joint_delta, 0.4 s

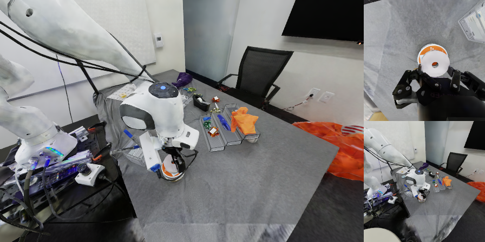R joints -36 32 -7 -118 8 150 -40, 422 -411 60, 0 0 -100, 21 98 0, 81. Camera 314 -653 535, 39 62 -67, 82 -58 -6

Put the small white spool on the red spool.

R503507498510497493508460
